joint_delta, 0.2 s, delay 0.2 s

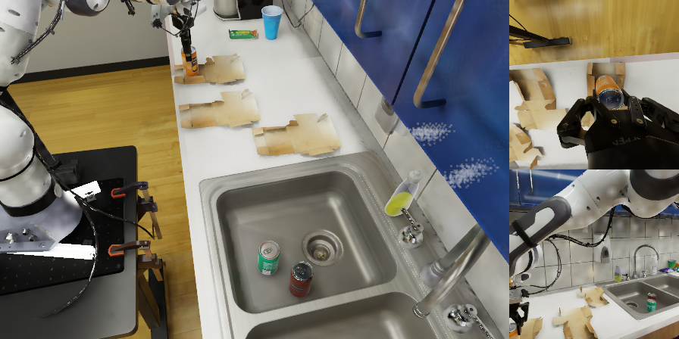R joints 47 47 11 -79 -9 124 60, 422 593 95, -1 -1 -100, 6 100 -2, 58. Camera 407 -573 789, 14 62 -77, 97 -22 0

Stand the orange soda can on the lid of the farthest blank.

R505512496509496512498530
